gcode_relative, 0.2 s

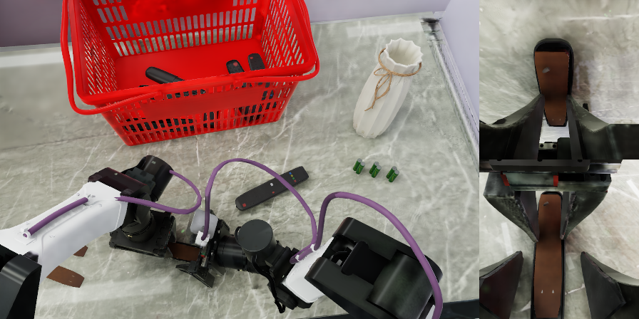R 241 105 18, 24 93 -26, 97 -25 0, 66. L 247 143 20, -2 2 -100, 97 -24 -2, 28. Camera 14 0 870, 44 0 -90, -1 -100 0

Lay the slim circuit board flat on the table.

T1 G91 G1 X0.0 Y0.0 Z0.0 A0.0 B0.0 C0.0 S65.9
T2 G91 G1 X3.3 Y19.8 Z6.4 A0.1 B0.0 C-0.4 S22.6
